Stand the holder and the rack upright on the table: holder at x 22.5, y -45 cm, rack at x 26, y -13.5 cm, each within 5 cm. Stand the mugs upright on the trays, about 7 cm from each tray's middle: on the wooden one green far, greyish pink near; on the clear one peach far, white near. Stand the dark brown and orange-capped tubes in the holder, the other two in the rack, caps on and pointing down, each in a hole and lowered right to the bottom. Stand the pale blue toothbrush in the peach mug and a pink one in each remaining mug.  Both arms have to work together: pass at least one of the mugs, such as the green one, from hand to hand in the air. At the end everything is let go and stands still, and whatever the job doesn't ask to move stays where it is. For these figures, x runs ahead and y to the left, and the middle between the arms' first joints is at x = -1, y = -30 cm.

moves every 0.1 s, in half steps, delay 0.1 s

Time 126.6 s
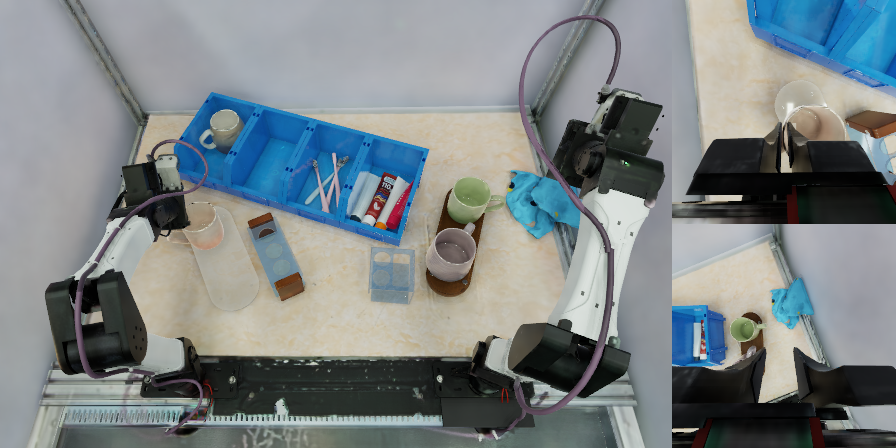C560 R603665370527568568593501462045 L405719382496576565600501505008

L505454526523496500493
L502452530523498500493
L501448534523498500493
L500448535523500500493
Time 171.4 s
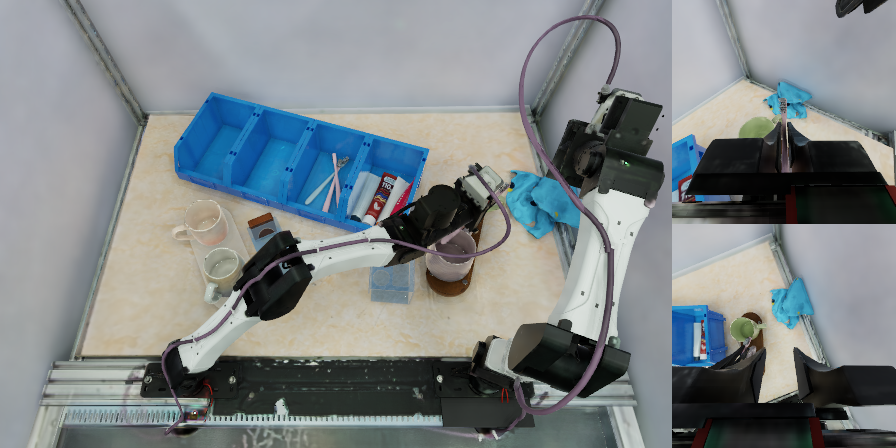C560 R603665370527568568593501462045 L579691375584505554554500416008

L513416485513506477492
L504448493508502486492
L498472501504500493492
L494486505
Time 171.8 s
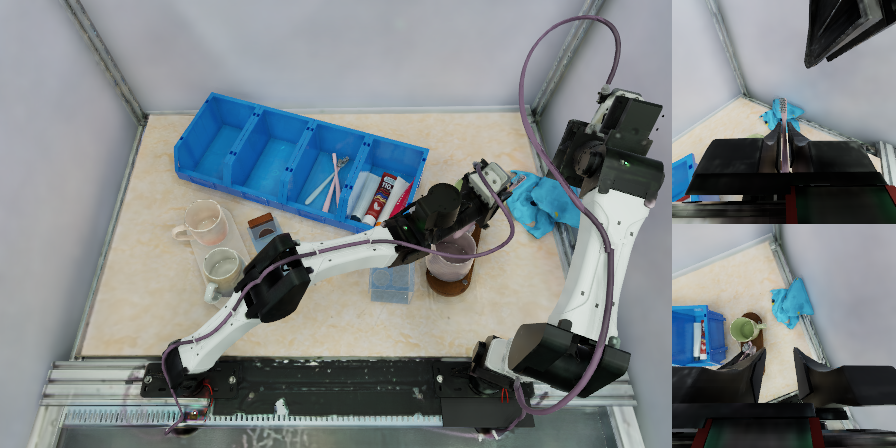C560 R603665370527568568593501462045 L582681372586494551551500414008

L494490505
L494492505
L494494505
L496494505
L497496503
L498494501
L498494499
L498496499
L498496499
L498496499
L498496499
L498496499
L498494501
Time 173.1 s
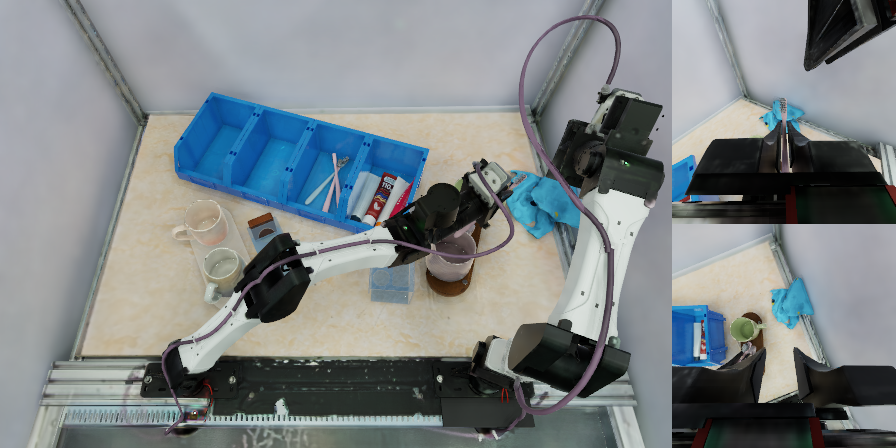C560 R603665370527568568593501462045 L582680372586493551551500414008

L498494501
L498492499
L498492499
L498492499
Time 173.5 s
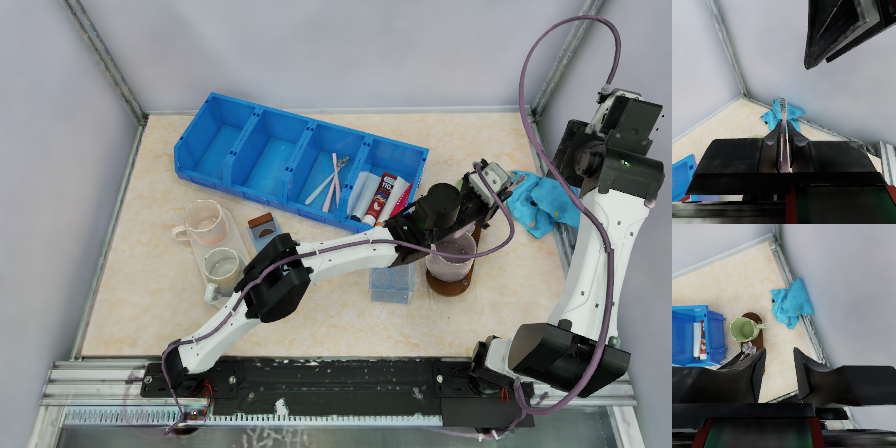C560 R603665370527568568593501462045 L582681372586494551551500414008

L498492499
L500494500
hold
hold
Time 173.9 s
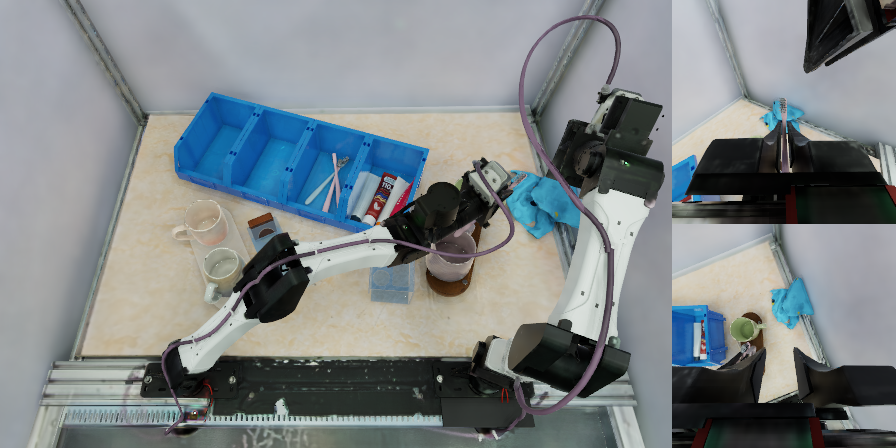C560 R603665370527568568593501462045 L581679372586493551551500414008

hold
L500504500
L495524496
L487546494
L478572489
L474590488
L481566492
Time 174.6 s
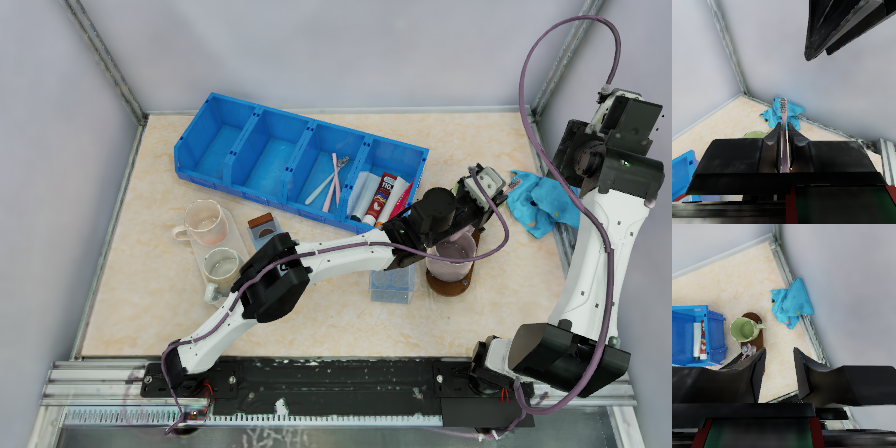C560 R603665370527568568593501462045 L579685371586495551551500414008

L481552492504498493492
L483538493505498491492
L480548490504498493492
L485540494
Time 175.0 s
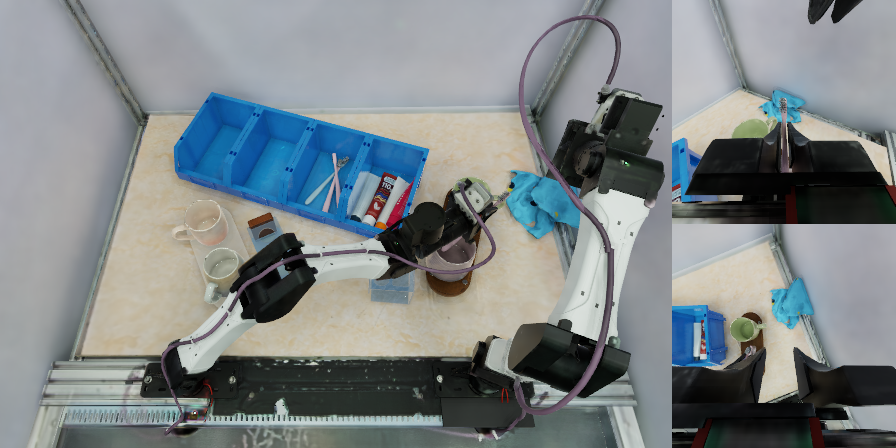C560 R603665370527568568593501462045 L577693370586494551551500414008

L487536496
L488534497
L487544496
L488546497
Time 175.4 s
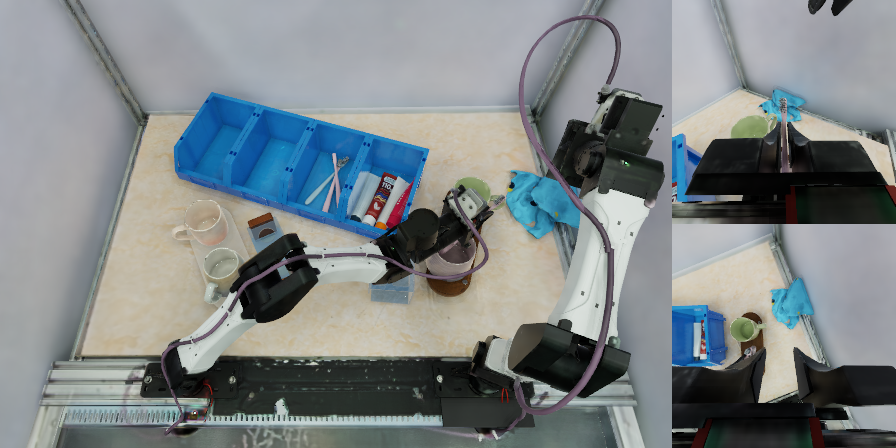C560 R603665370527568568593501462045 L576695369586491551551500414008

L488546497
L488548497
L489554495
L488556497
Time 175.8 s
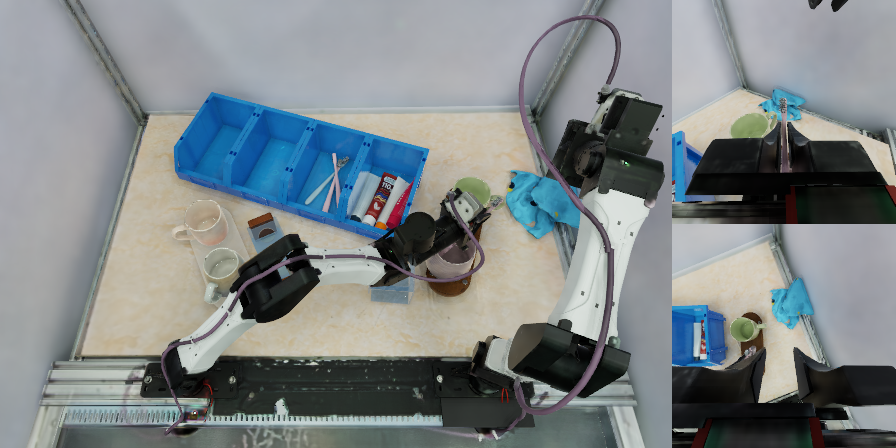C560 R603665370527568568593501462045 L575697369586490551551500414008

L490554497
L493552496
L492550498
L494552498498500506492
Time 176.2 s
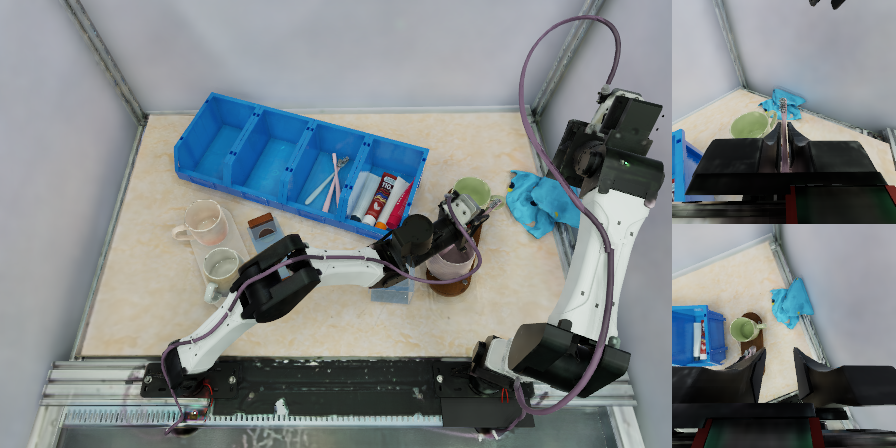C560 R603665370527568568593501462045 L574697369585489551551500414008

L494554498498500506492
L495554496498500508492
L495550496498500508492
L498542499498500506492
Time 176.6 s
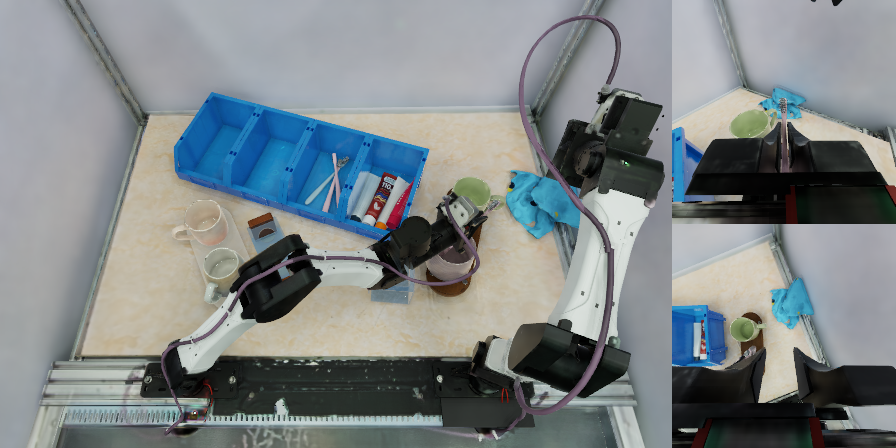C560 R603665370527568568593501462045 L573699368585490551551500414008

L500532500
L502526501
L502520501
L500512500
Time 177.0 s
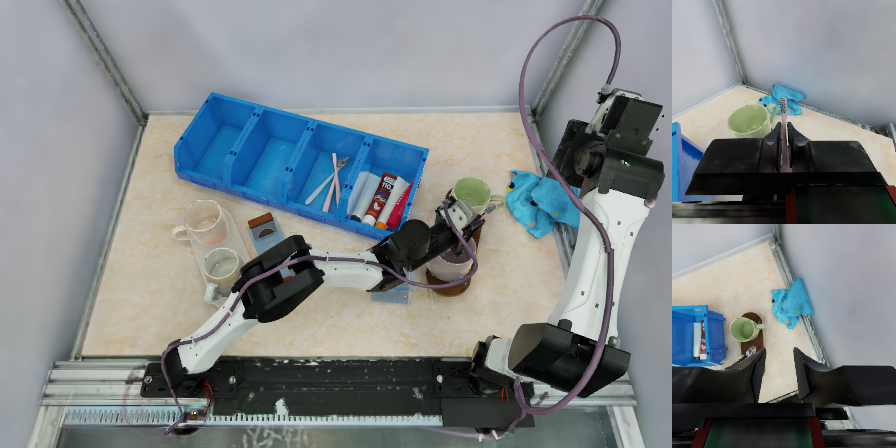C560 R603665370527568568593501462045 L573702368586491551551500414008

hold
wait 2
L500502500499500502514
L500502500499500502513
L500502500499500502512
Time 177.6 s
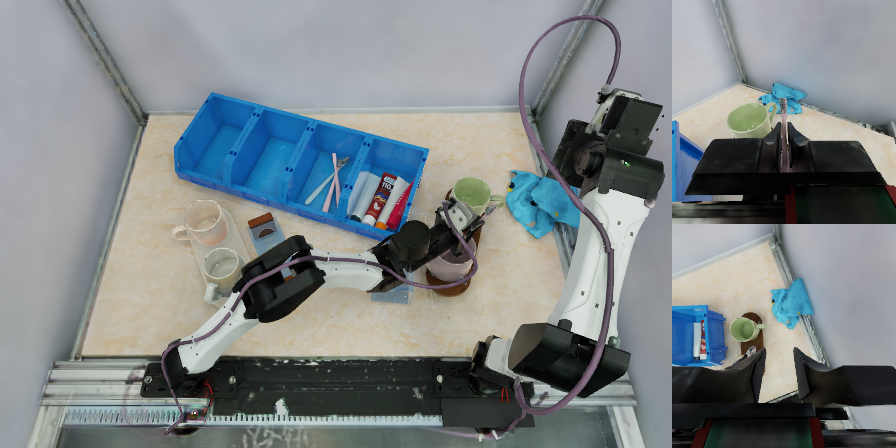C560 R603665370527568568593501462045 L573703368586491551551500414014

hold
hold
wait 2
L482488489
L464472479
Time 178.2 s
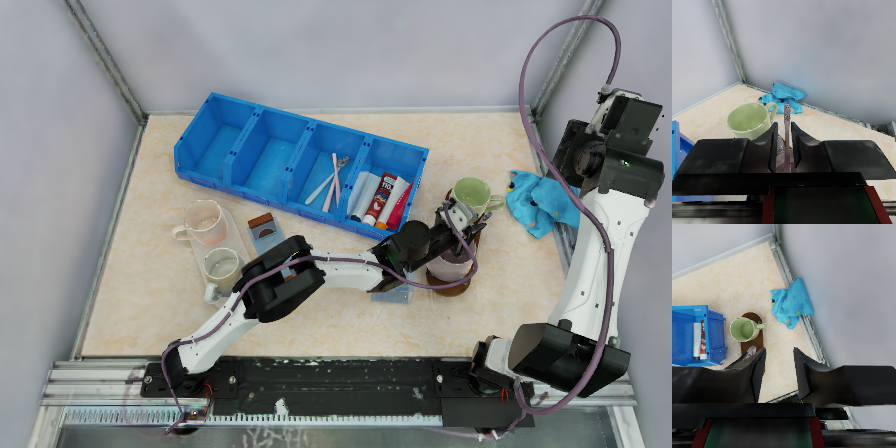C560 R603665370527568568593501462045 L573703368586492551551500414020

L440458483497496503500
L426422491495492503500
L420420516490486505505
L418424538485482508505
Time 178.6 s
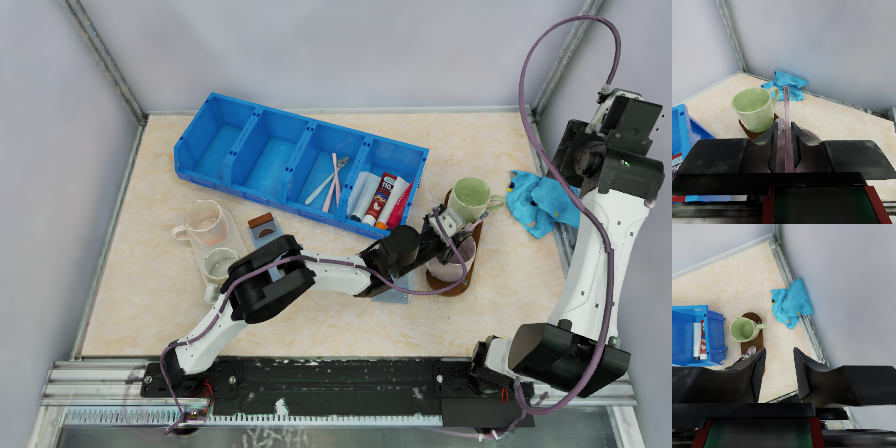C560 R603665370527568568593501462045 L565706365585500552552502415021

L425436549483480510500
L416458561479476515500
L411474562475476520500
L421482548478480519500
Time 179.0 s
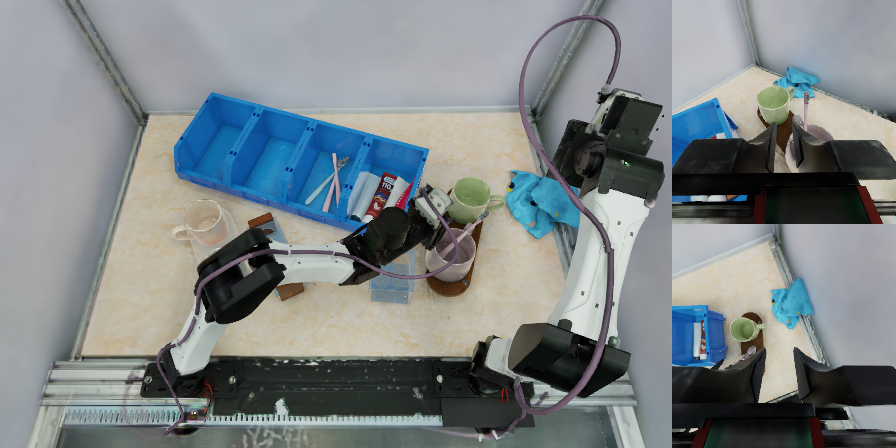C560 R603665370527568568593501462045 L555699371580509559559501419024

L420478545477480516507
L418474547477478516507
L430470540480480513505
L424462546482478513500
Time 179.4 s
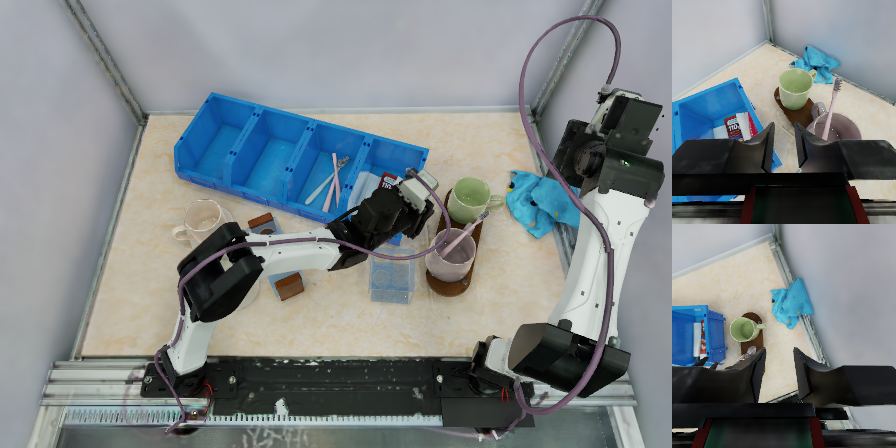C560 R603665370527568568593501462045 L543702378572527564566501425031

L425450551482478511500
L437440544486480506500
L432436549486478506507
L425438549483478508507
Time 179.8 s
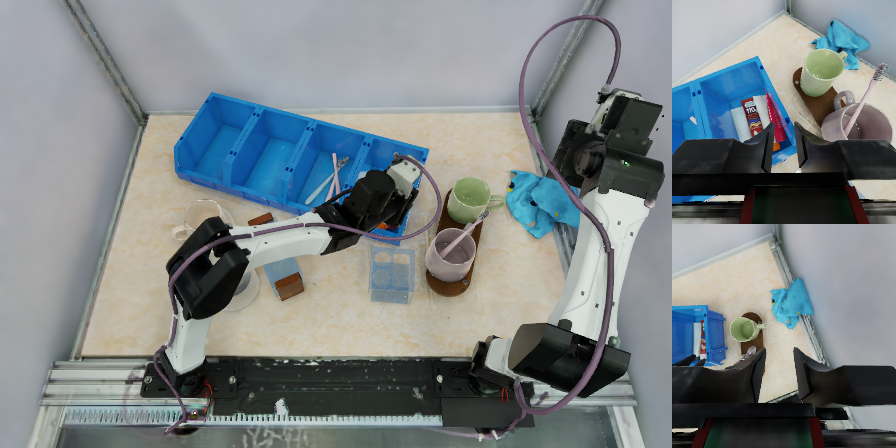C560 R603665370527568568593501462045 L533704384563541566572502431031

L436442542486480506505
L426446545484478506500
L422450546481478507500
L431452538482480505500
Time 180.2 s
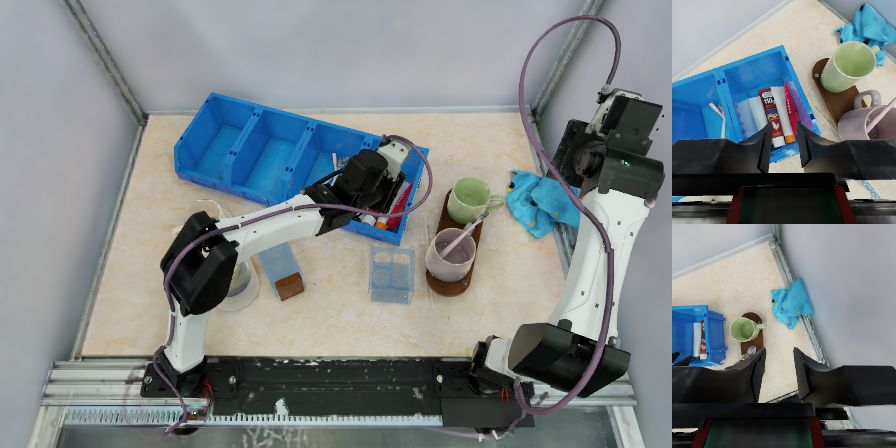C560 R603665370527568568593501462045 L524704390553552567578503437037

L426454545480478505500
L424468545477478508500
L434480535477482508500
L431494538474480509500
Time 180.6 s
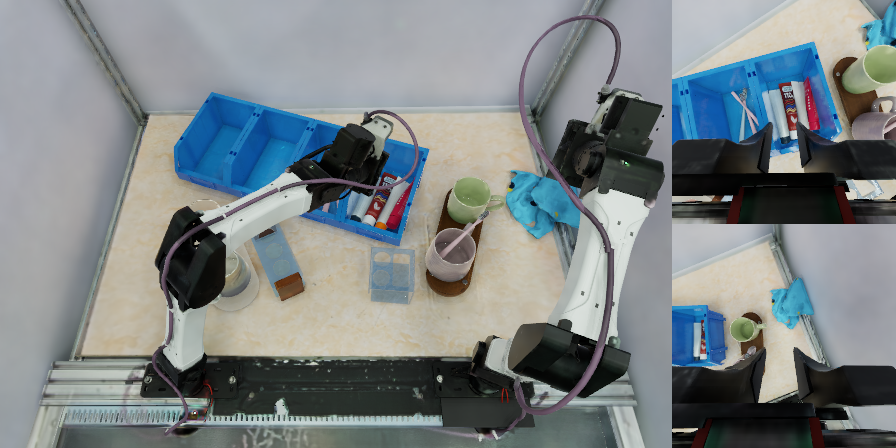C560 R603665370527568568593501462045 L513698398543559568584503445037

L427514537467480513500
L437518530469484512500
L432516532469482512500
L430514525470482510500
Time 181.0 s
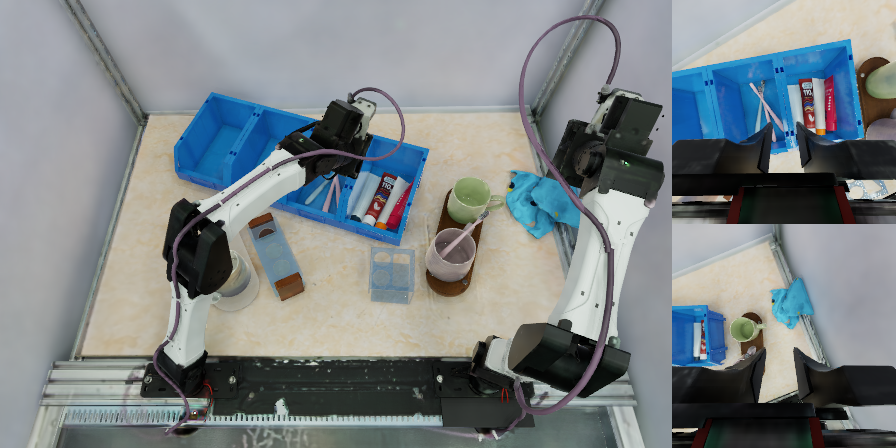C560 R603665370527568568593501462045 L503699405532569565588503453037

L441508522473484507500
L451518517476486505500
L460528507478490504500
L472530504483492501500
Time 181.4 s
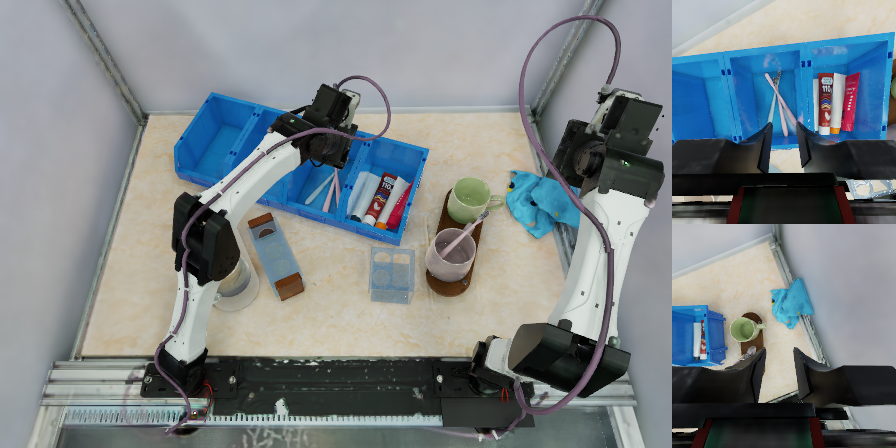C560 R603665370527568568593501462045 L494701410523577559591504460037

L478524504486492498500
L483514508490492497500
L485508510493492496500
L488506511493492496500
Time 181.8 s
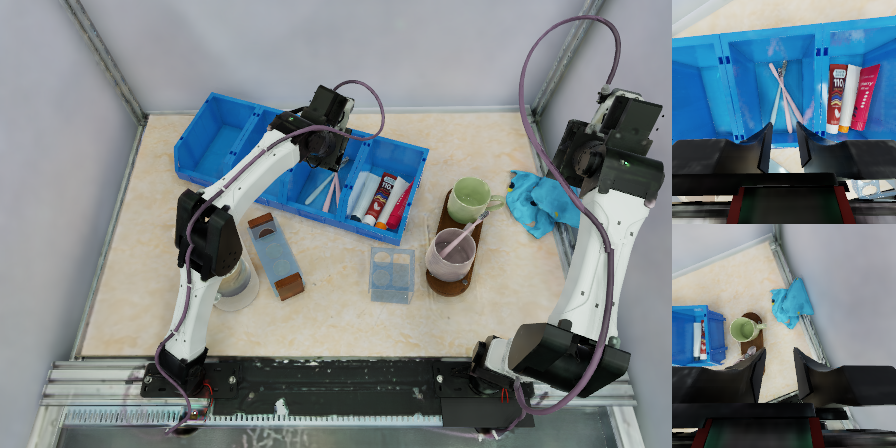C560 R603665370527568568593501462045 L490707410519582555592505461037

L490504512495494494500
L490502512495494494500
L490500512495494494500
L493498508495494494500
